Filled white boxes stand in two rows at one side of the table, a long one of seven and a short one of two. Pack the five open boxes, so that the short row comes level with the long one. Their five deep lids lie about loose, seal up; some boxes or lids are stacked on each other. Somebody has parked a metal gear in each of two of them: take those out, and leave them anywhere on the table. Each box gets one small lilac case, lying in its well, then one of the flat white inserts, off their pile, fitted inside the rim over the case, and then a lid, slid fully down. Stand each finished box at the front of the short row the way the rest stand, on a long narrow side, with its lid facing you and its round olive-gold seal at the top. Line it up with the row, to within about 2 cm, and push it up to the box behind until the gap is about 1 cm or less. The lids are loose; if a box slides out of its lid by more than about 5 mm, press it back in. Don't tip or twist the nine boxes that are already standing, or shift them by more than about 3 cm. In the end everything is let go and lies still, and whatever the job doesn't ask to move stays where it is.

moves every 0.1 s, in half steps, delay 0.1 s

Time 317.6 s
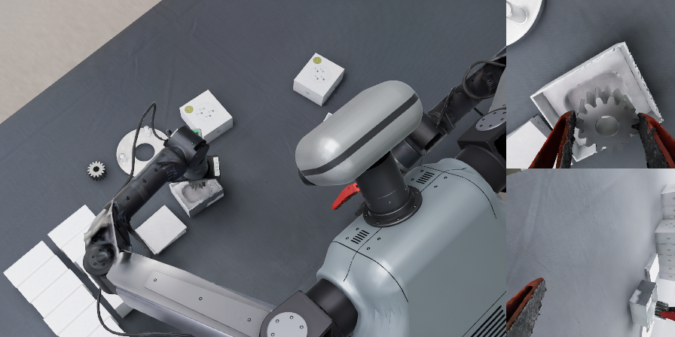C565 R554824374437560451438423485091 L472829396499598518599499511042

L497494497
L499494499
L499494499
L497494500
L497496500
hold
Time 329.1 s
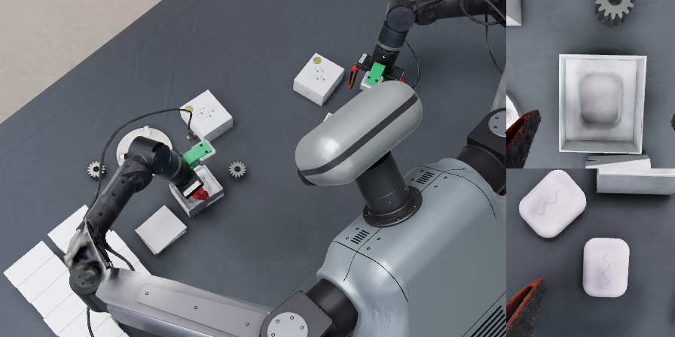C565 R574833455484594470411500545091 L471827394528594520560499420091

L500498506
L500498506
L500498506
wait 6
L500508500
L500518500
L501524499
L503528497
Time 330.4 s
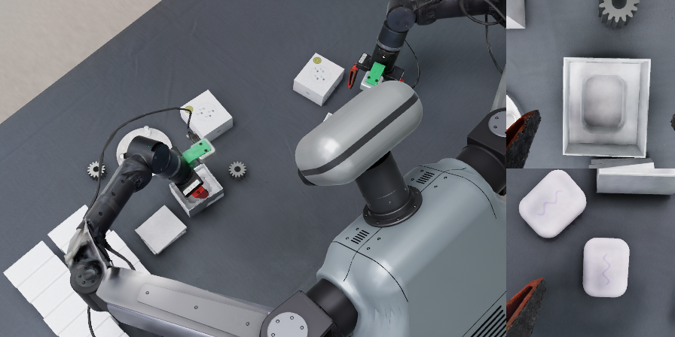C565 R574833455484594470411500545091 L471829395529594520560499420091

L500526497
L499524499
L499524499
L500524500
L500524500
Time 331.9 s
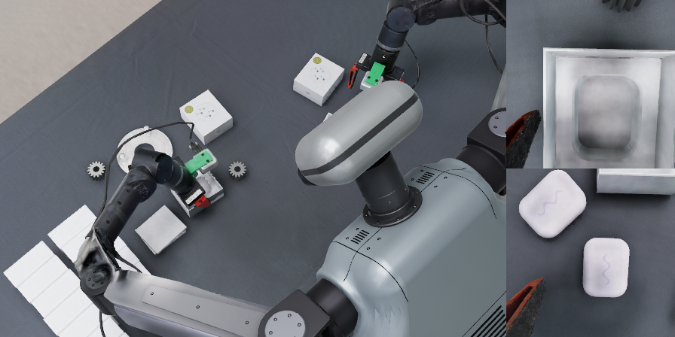C565 R574833455484594470411500545091 L471840395529594520560499420091

L500508500501502501460
L501506499500502500460
L500506497499500501460
L500506497499500501460
L500506497500500500460
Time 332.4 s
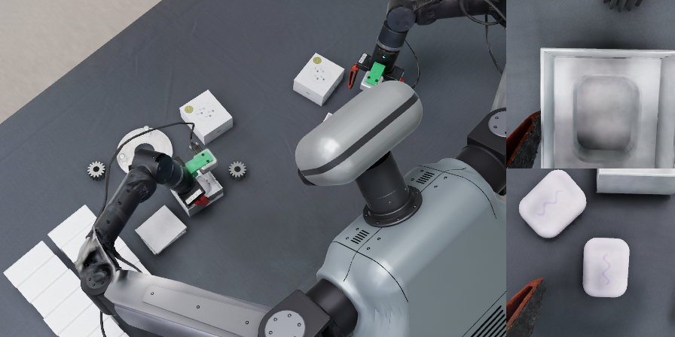C565 R574833455484594470411500545091 L471840395529594521560499420082

L500494497
L500482497
L499474499
L496480499
L494488497
L499496496
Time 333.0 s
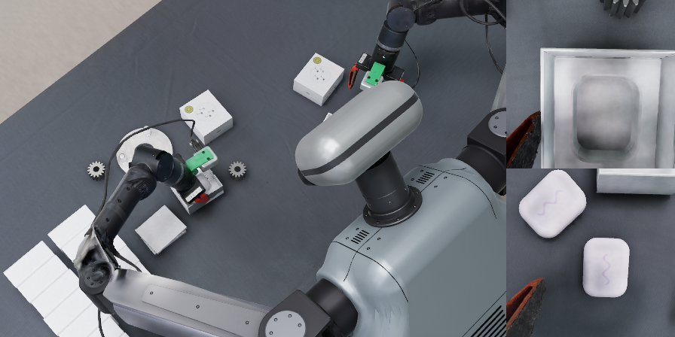C565 R574833455485594470411500545091 L471837396528594521560500420082

L500496494
L501496496
L501496496
L500496497
hold
hold
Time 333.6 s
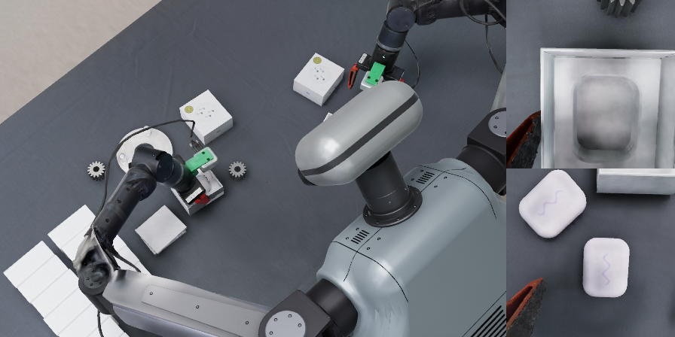C565 R574833455485594470411500545091 L471837395529594521560499420082

hold
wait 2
L511492497499500501490
L543470489494502500490
L574446478493506501490
L587434469491508503490
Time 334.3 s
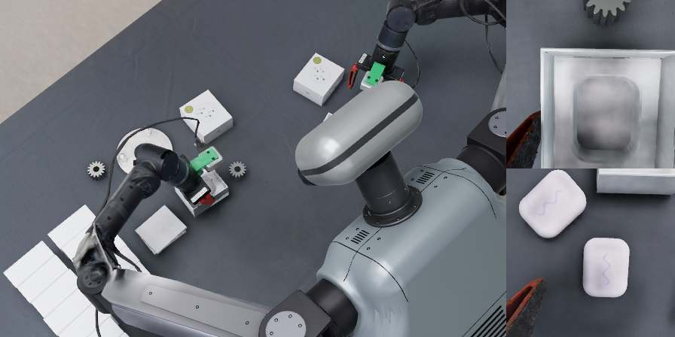C565 R574833455485594470411500545091 L478832392529594516561495421082

L580442464493508504490
L554462472496508504490
L526484489500506503490
L507496499
hold
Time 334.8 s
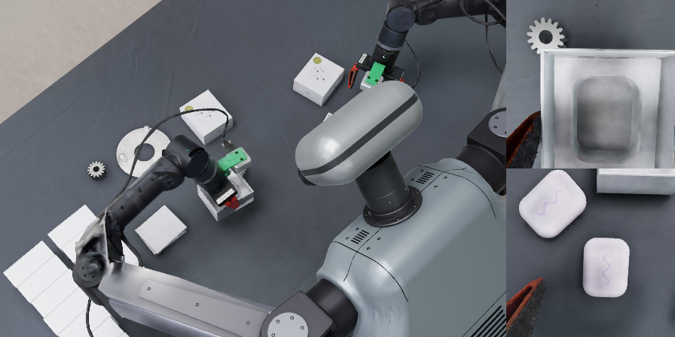C565 R574833455485594470411500545091 L489823386527595512557493418082

hold
L499502504
L499502504
L500500503
hold
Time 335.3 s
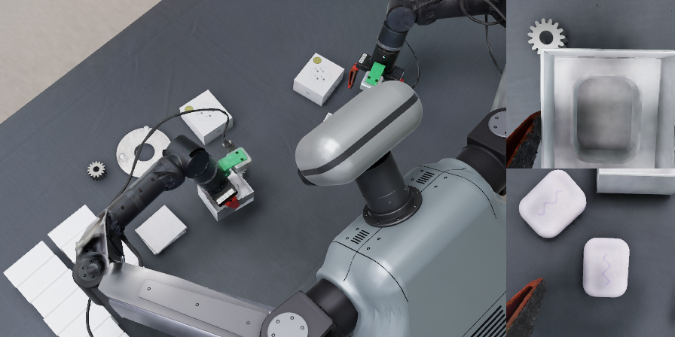C565 R574833455485594470411500545091 L489823386527596512557494418082

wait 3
L511508494499500501490
L536528479496500504490
L575550457494502506490
L613562438496504504490
L634554434501504501490
L639536437507498499490
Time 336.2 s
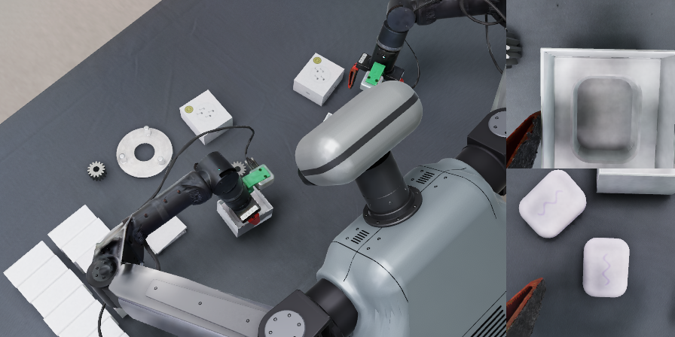C565 R574833455485594470411500545091 L506834376521597511560496420082

L638516441513494493490
L625498451514492489490
L598490460513492487490
L563488475507496490490
L527494488
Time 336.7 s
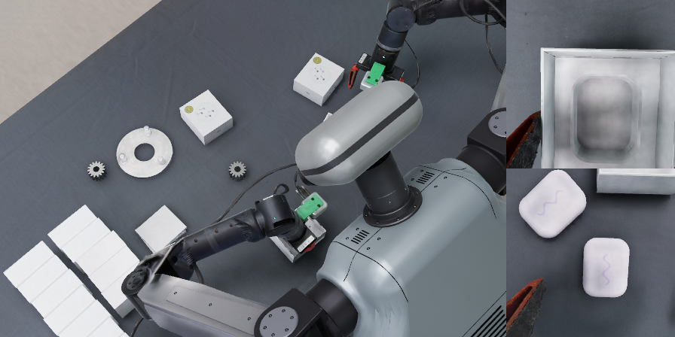C565 R574833455485594470411500545091 L532835365527594521566499425082

L506498497
hold
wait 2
L501506499
L501514499501498499490
L501518499
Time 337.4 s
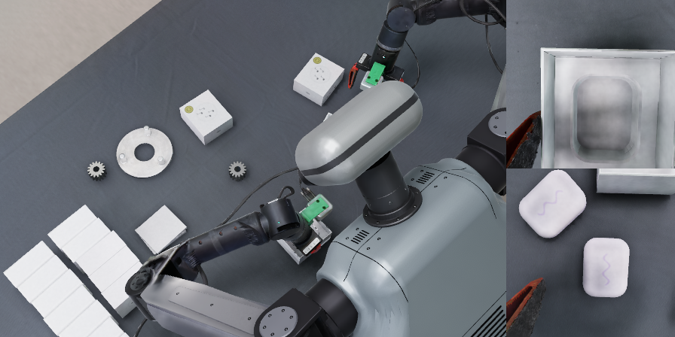C565 R574833455485594470411500545091 L533835366527594523566500425082

L500520497
L497520500
L499522499
L499514501499498499514
L497508500499498499511
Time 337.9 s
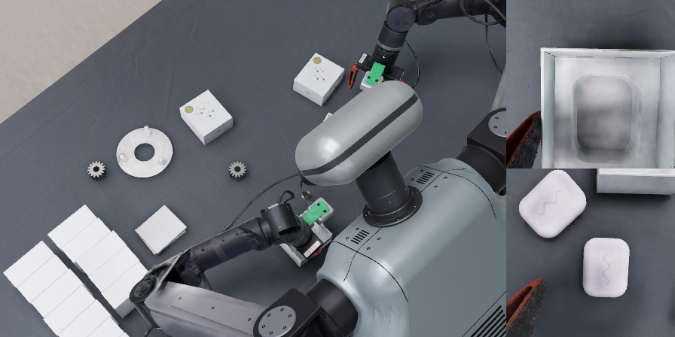C565 R574833455485594470411500545091 L534839365527593523566499425082

L497504500500500500509
L497504500
L497504500
hold
hold
L499490499
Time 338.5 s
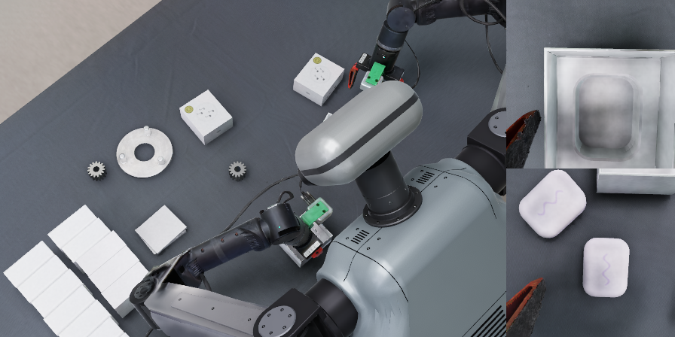C565 R574833455485594470411500545091 L533840365527593523566499425091

L500476500
L500468500
L500466500
L504466499
L504466499
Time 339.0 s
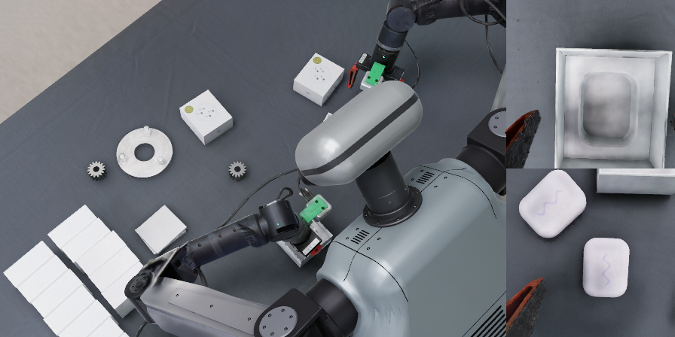C565 R574833455485594470411500545091 L532834366527593523567499426091

L504466499
L504472499
L504470499
L503468497
L503466500
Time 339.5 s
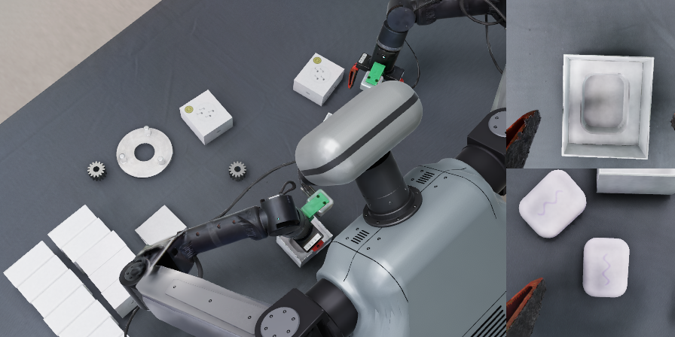C565 R574833455485594470411500545091 L532827365527593523567499426091

L504468499
L506476497
L504488499
L506496497
L506496497
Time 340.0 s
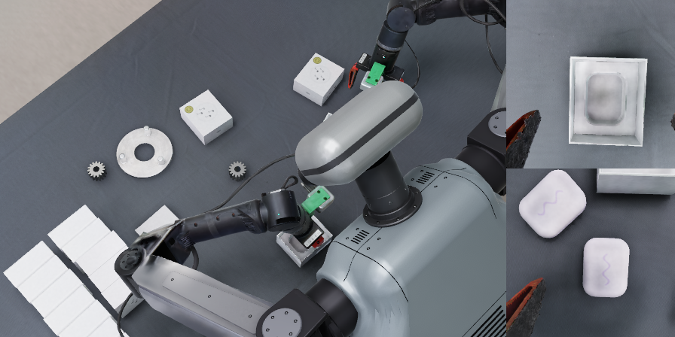C565 R574833455485594470411500545091 L532823366526594523567500426091

L506496497
L503496497
L503498497
L501498499
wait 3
L496502501
L484510504497502500500
L467518507494502503500
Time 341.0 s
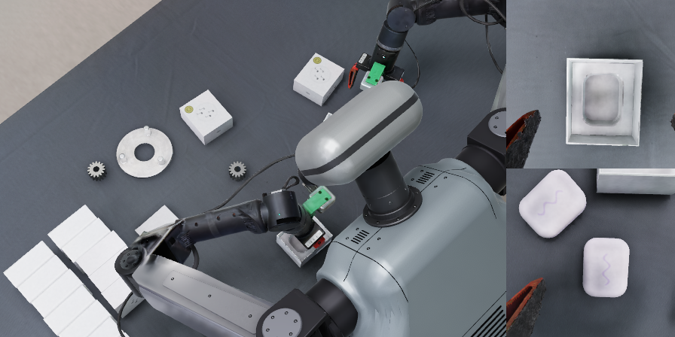C565 R574833455485594470411500545091 L533823365528593522565498424091

L442528512490500504500
L426534513487502504500
L408536514489500503500
L397536514490498501500
L382534514490496498500
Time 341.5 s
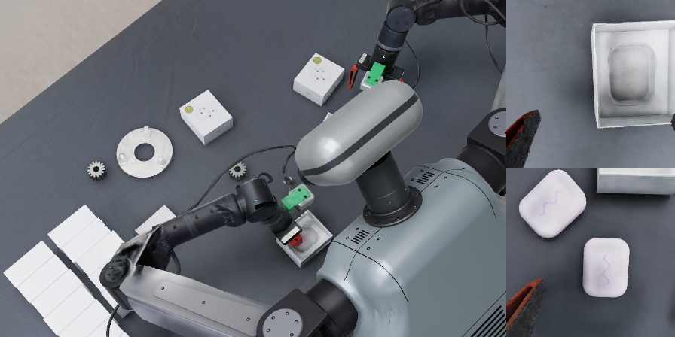C565 R574833455485594470411500545091 L518830368528595513560493420091

L371532514492494497500
L360526514496490496500
L356520510500488494500
L350512507506486494500
L349508502509484497500
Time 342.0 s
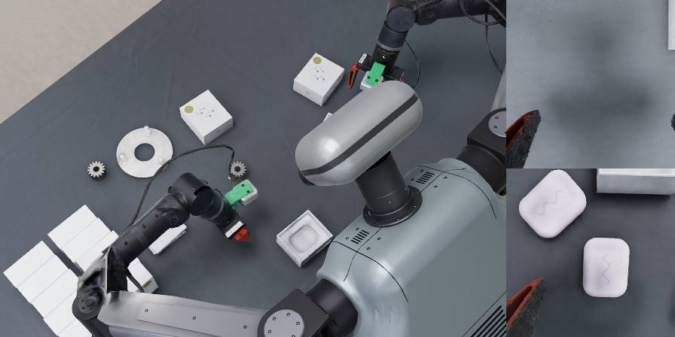C565 R574833455485594470411500545091 L488835372534593513561489421091

L352502497510482499500
L361496493513482499500
L373494490513484502500
L390494487511486503500
L417494489508488503500
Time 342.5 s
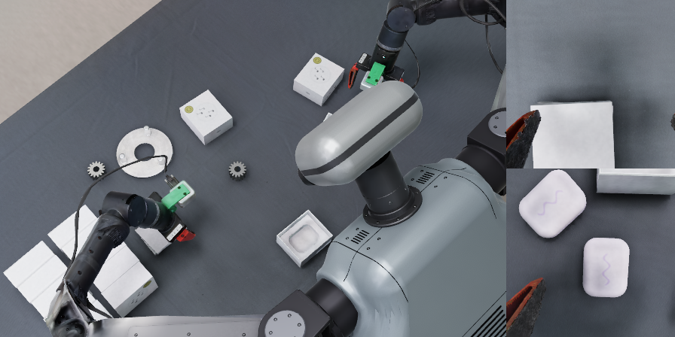C565 R574833455485594470411500545091 L458834372533591526568497427091

L446494491506492503500
L472498494
L489500497
L493502498
L493502498
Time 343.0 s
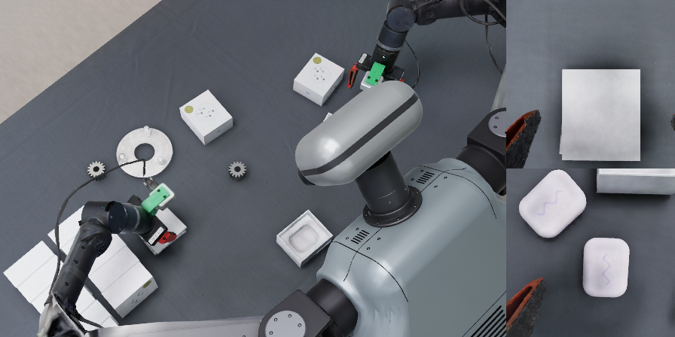C565 R574833455485594470411500545091 L452833371531590530570499429091

L493500498
L493502498
L494500497
L497500497
hold
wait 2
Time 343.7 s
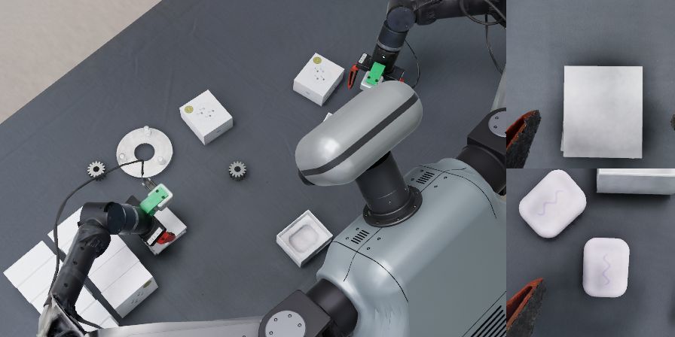C565 R574833455485594470411500545091 L451833371531590530571499429091

R500508500500500500476
R500516500500500500476
R500524500500500500485
R500528497
R501528496
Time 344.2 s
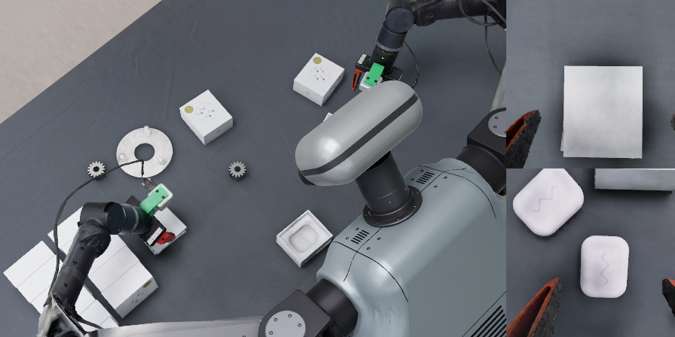C565 R574836455484594470411499545068 L451833371531590530571499429091

R503528494497502500500
R501526496
R503524494
R501524496
R503526497
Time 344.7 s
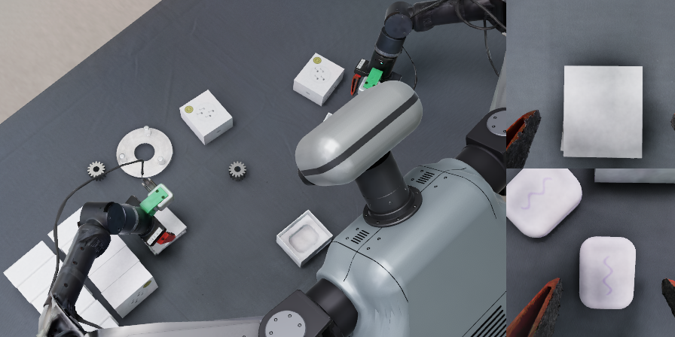C565 R574840455484594469411500546068 L451833371531590530571499429091

R501528496
R501528496
R501522496
R501516496
R501508496500498500460
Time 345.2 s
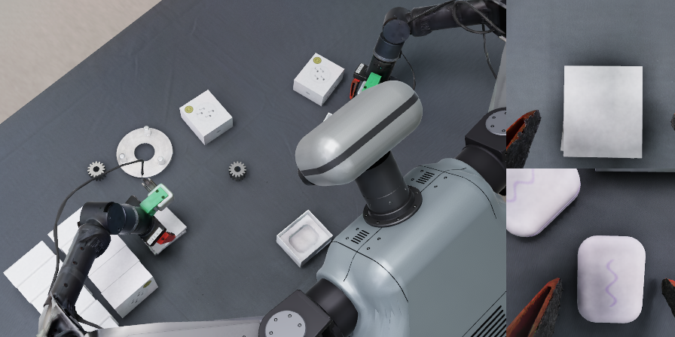C565 R574845455484594469411500546068 L451833371531590530571499429091

R500506497500498500460
R500504497500500500460
R500504497500500500460
R500504497500500500460
R500504497500500500460
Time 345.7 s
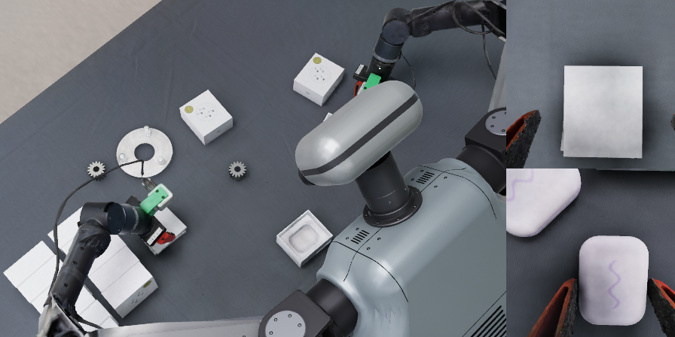C565 R574845455484594469411500546046 L451833371531590530571499429091

R500492497
R501480499
R501474501
R500466503
R501462504
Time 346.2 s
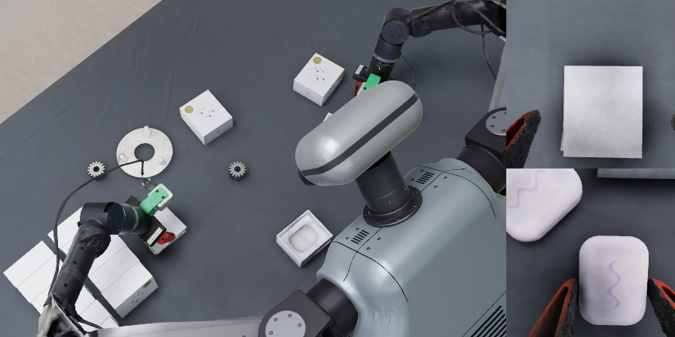C565 R574843454484594469411500545046 L451833371531590530571499429091

R501458504
R501458504
R500468506
R500482506494538489490
R501490504488574476490
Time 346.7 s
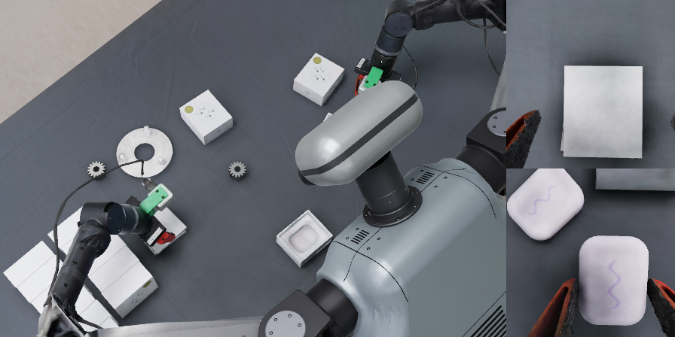C565 R574837455484594470417504556046 L451833371531590530571499429091

R501492501486582474490
R500492503488584473490
R500492503488584473490
R500492503486582474490
R500492503492546486490
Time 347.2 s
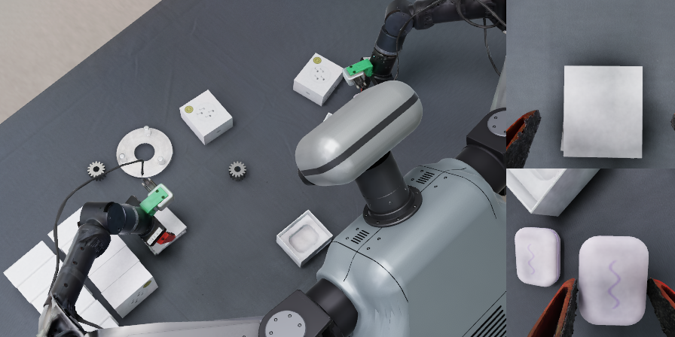C565 R574837454484594470484528595046 L451833371531590530571499429091

R501492504499512496490
R500492503
R500492503
R500492503
R500492503
R500494503
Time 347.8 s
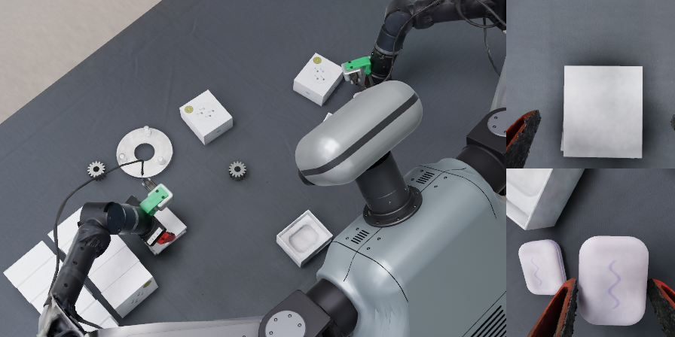C565 R574836455485594470489529595046 L451833371531590530571499429091

hold
hold
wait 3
R485492487499496501490
R448472450496488501490
R406442401496476501490
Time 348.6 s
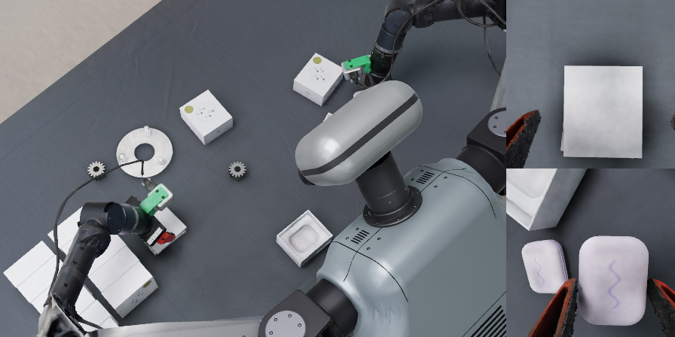C565 R572834452486594469490530595046 L451833371531590530571499429091

R379416361499462501490
R383400343506452500490
R410398348514450500490
R441408368518454502490
R467428401518462502490
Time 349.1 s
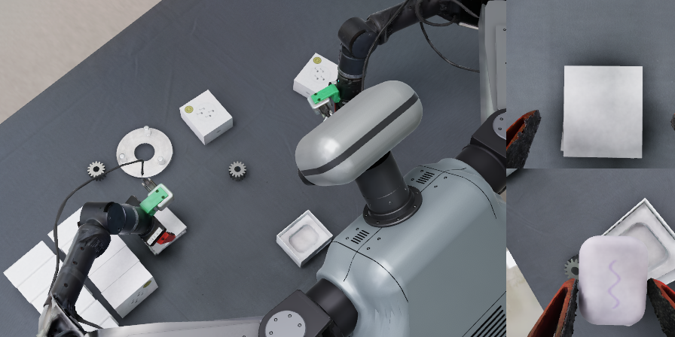C565 R552813418499595470463528589046 L451833371531590530571499429091

R482454439514474503490
R489478474508486503490
R492494494504494501490
R494500500
hold
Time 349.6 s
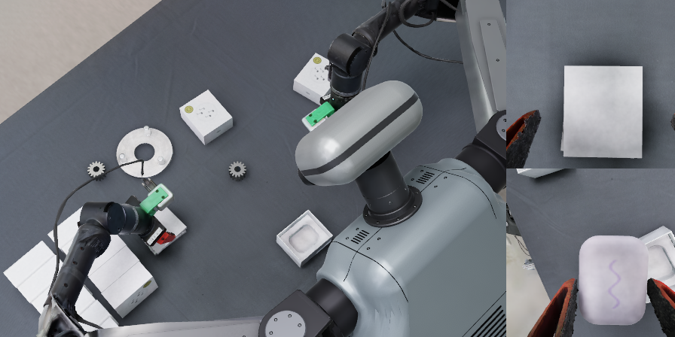C565 R550807411502597476453522586046 L451833371531590530571499429091

hold
hold
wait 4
R499506496
R492524483504494501490
R483546463507488504490
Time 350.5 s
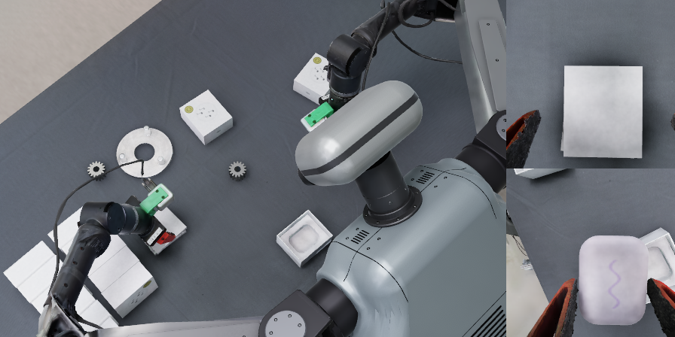C565 R549808411500598479452518586046 L451833371531590530571499429091

R480566433507480504490
R473576406506478509490
R466576382503478514490
R464566360497478520490
R465552347491480523490
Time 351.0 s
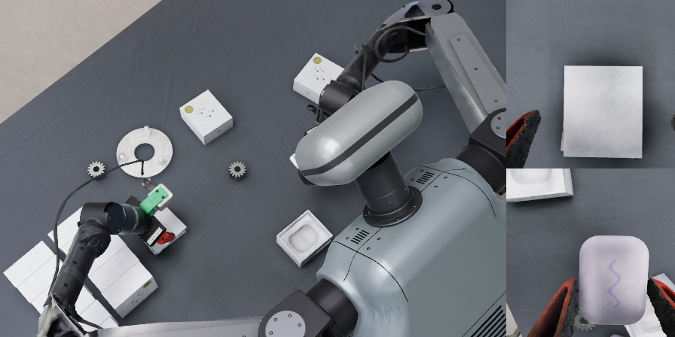C565 R539824394490599488440504580046 L451833371531590530571499429091

R468534347486484522490
R475520360484490521490
R483508385486494517490
R494502419490496510490
R501500458494498503490
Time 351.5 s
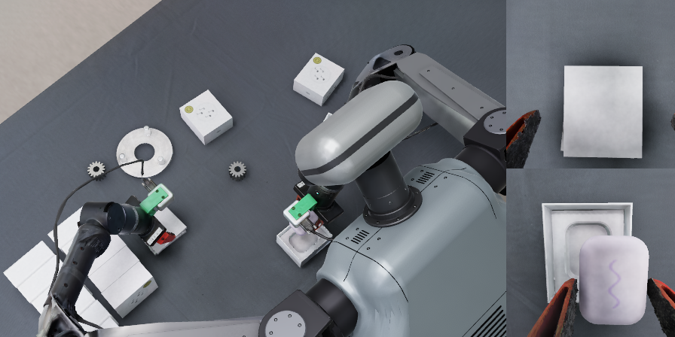C565 R532828368474595480435499576046 L451833371531590530571499429091

R504500482
R503500494
R504500496
R504500496
R504500496
R503502497
hold
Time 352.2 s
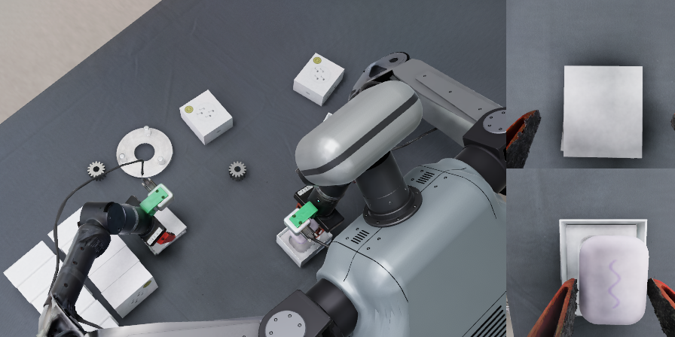C565 R532828366474594479435499576046 L451833371531590530571499429091

hold
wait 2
R500508500
R501526501500498500490
R503532503
R504522501
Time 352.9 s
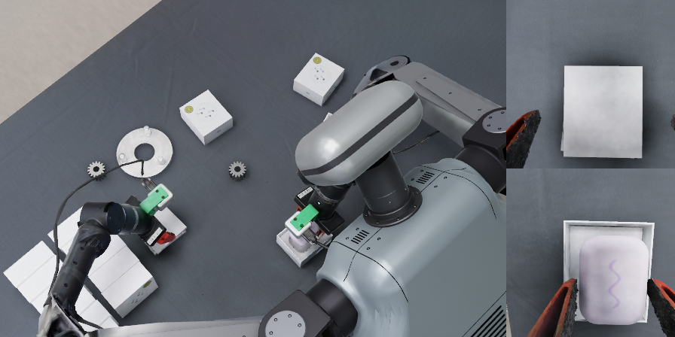C565 R533831365474594478433499574047 L451833371531590530571499429091

R503510503
R499504501
R497502503
R499502504
R497502503
R497502503
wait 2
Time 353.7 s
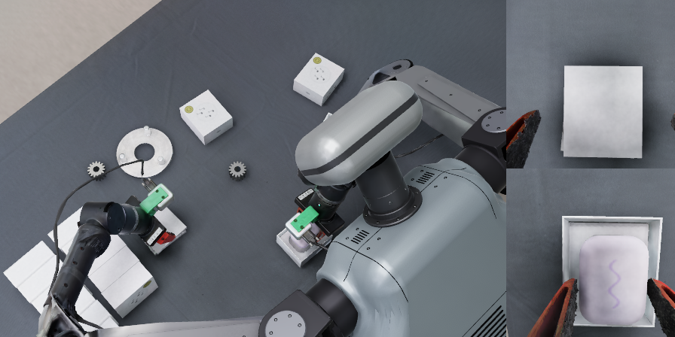C565 R533832365475594478434500575047 L451833371530590530571499429091

hold
R499504501
R500510503
R501514501
R503514500
R503516500
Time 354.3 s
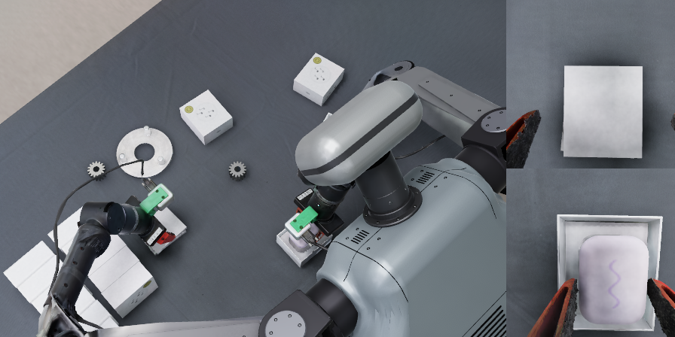C565 R533834365474594478434499575047 L451833371530590530571499429091

R503516500
R503518500
R501518499
R503518497
R503518497
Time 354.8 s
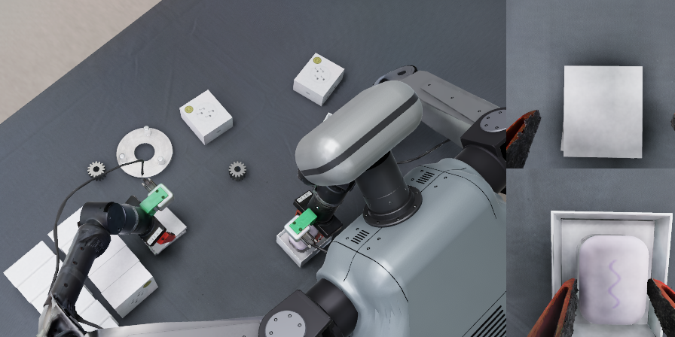C565 R533838365474594478434499575047 L451833371530590530571499429091

R503512497499500499514
R503506500499500499506
hold
hold
hold
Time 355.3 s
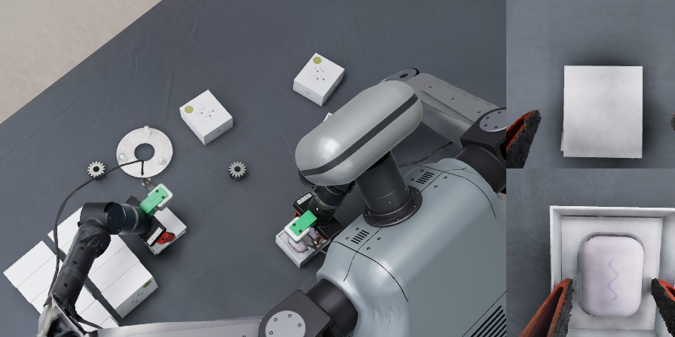C565 R533840365474594478434500575052 L451833371530590530571499429091

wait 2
R500488500
R500476500
R497466500
R496462501
R497462500
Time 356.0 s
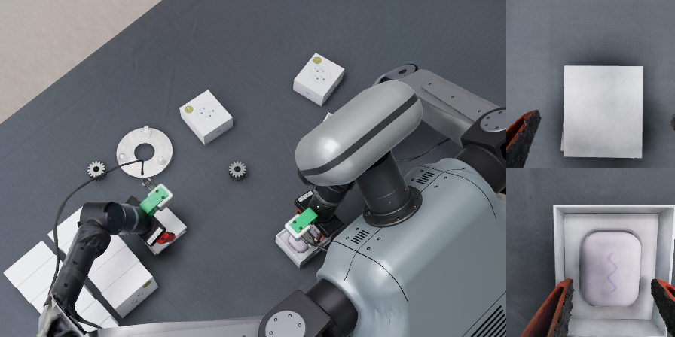C565 R533836366476594478435501576052 L451833371530590530571499429091

R497462500
R497462500
R496464501
R496464501
R497470500
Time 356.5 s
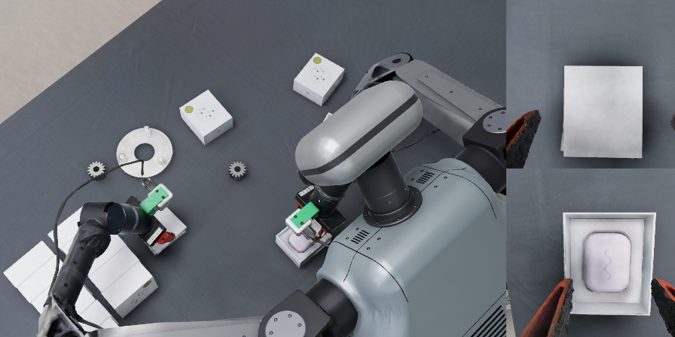C565 R534828366476594477435501576052 L451833371530590530571499429091

R496472499503498503540
R497474497501498501540
R497480497501498501527
R497488500501498501508
R499494499
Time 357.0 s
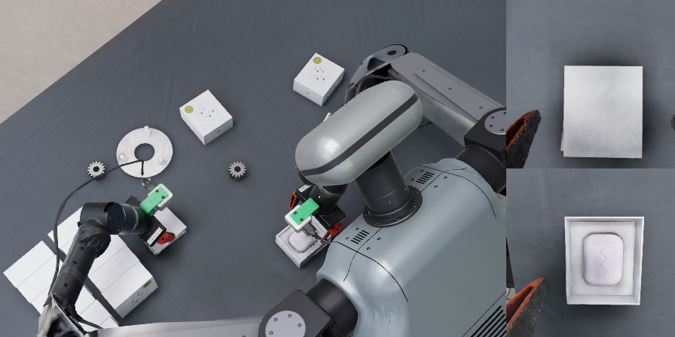C565 R533824366475594478435500576091 L451833371530590530571499429091

R501496499
hold
R500496497
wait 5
R496502504500504500500
R479508512501512499500
